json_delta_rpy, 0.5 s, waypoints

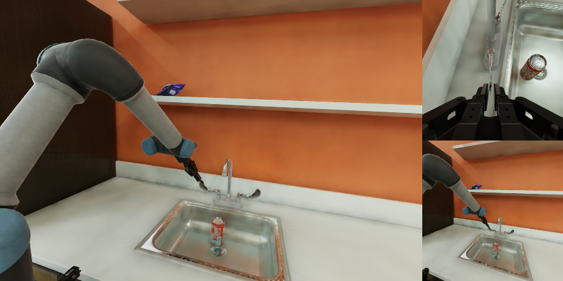R 669 -110 126, 11 -57 -81, -98 -20 1, 10. Camera -131 -408 459, 95 28 -17, 29 -95 5

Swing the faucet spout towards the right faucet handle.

{"arm": {"position": {"x": -2.8, "y": 16.7, "z": 22.5}, "rotation": {"roll": -0.1, "pitch": 0.0, "yaw": 0.0}}}
